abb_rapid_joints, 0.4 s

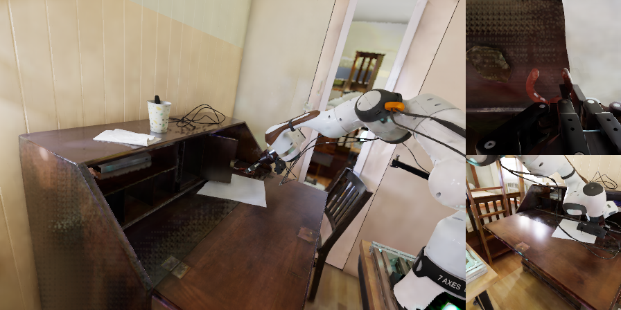R joints -63 63 30 -81 24 166 -75, 649 -503 36, 63 -1 -78, 2 100 1, 9. Camera 353 589 505, 32 -89 -33, -90 -39 17
MoveAbsJ [-62.8,63.1,30.2,-80.9,24.2,166.0,-74.8], vmax, fine, tool0;
g_MoveTo 8.8;

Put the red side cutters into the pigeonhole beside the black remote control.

MoveAbsJ [-62.5,62.6,29.9,-81.0,24.2,166.4,-74.1], vmax, fine, tool0;
g_MoveTo 0.3;
